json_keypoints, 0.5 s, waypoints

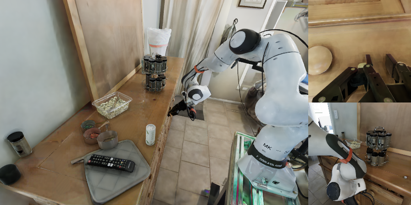R 547 -291 -173, 66 24 -71, -26 96 8, 28. Camera 238 597 515, 38 -76 -54, -88 -48 5
{"arm": {"points": [467.9, -319.8, -86.9, 553.1, -314.3, -174.5, 540.8, -268.5, -170.7]}}

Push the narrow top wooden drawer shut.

{"arm": {"points": [502.3, -317.6, -97.7, 588.2, -314.3, -184.9, 576.9, -267.6, -180.9]}}
